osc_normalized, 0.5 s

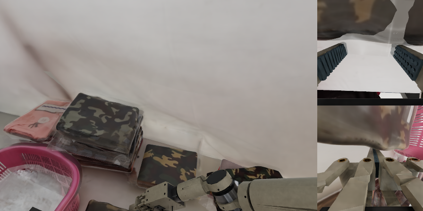R 602 83 60, 5 72 -69, 4 69 72, 0. L 391 156 43, 4 -2 -100, -29 -96 0, 70. Base. Camera 408 1 627, 80 0 -60, 0 -100 0

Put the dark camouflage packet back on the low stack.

[0.001, 0.002, 0.167, 0.004, 0.003, 0.000, 1.00, 0.003, -0.006, 0.160, -0.001, -0.004, 0.000, -0.83, 0.000, 0.000, 0.000]
